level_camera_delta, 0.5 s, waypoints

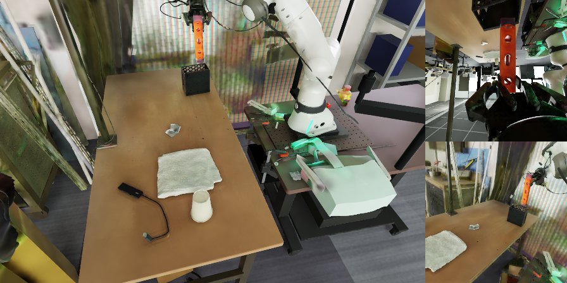R -66 436 1226, 6 45 -89, 100 0 6, 42. Camera 764, 0 69 73, 100 0 0

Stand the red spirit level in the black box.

R500586499500500500460
